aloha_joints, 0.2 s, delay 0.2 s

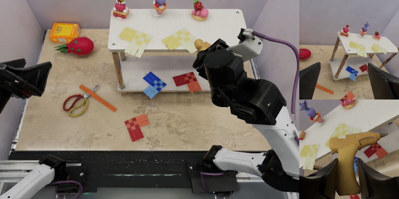R joints 48 60 98 -65 54 53, 234 -224 445, 95 -15 -28, -28 -83 -48, 35. L joints -24 43 91 -42 -3 -19, 176 222 521, 93 -36 9, -37 -86 34, 86. Camera -159 -32 956, 46 -4 -89, -6 -100 1
[-0.416, 0.748, 1.586, -0.737, -0.045, -0.339, 1.00, 0.833, 1.054, 1.706, -1.129, 0.940, 0.926, 0.41]

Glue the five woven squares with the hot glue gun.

[-0.416, 0.748, 1.586, -0.737, -0.045, -0.339, 1.00, 0.634, 1.274, 1.853, -1.128, 1.098, 0.714, 0.00]
